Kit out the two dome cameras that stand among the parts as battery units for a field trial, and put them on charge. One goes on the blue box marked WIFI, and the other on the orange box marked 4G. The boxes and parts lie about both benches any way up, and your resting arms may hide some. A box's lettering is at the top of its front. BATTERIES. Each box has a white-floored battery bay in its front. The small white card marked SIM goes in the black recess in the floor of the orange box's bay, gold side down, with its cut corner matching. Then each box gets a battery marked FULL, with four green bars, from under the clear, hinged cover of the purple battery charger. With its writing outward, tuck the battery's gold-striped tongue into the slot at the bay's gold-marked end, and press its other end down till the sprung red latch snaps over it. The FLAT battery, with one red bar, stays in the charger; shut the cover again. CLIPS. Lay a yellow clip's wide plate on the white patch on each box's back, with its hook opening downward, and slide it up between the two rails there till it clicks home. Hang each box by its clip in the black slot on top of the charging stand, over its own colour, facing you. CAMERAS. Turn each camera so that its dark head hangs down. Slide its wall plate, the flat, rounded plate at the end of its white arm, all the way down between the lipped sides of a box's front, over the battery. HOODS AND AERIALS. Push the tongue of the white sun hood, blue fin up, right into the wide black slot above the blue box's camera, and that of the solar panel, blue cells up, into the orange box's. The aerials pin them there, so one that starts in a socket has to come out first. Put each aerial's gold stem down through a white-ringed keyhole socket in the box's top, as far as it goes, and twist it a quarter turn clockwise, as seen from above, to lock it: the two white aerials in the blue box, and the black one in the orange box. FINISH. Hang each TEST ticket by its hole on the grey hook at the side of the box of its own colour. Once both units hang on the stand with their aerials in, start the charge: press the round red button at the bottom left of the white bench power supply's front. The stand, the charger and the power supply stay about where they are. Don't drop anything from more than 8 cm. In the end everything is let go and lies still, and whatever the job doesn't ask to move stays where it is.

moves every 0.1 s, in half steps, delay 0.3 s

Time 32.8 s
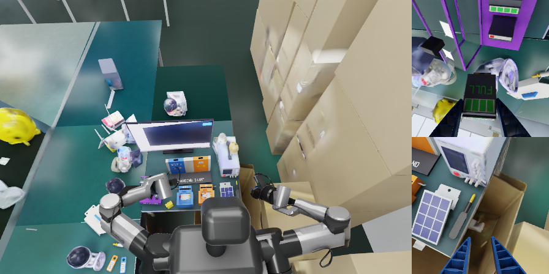C557 R574824369474582551589500546026e630727296 L407818371447579532494534406041e399738313

L551490493545514458490
L553494492540518454490
L552498490531524451490
L556502491523528451490
L553504492510532451490
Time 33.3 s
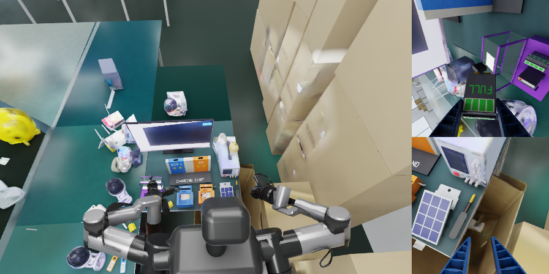C557 R574824369474582551589500546026e630727296 L422813372480566572508575434041e389733295

L558506492501536452490
L554508495487538458490
L560510497478538465490
L528502503485522482490
L534510501472520489490
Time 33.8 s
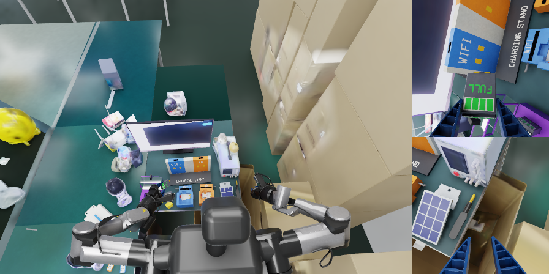C557 R574824369474582551589500546026e630727296 L440813370532555577528572437041e386728283

L556518497454530487490
L569512508447528493490
L566518509444520505490
L558540509448516517490
L552560509453512520490
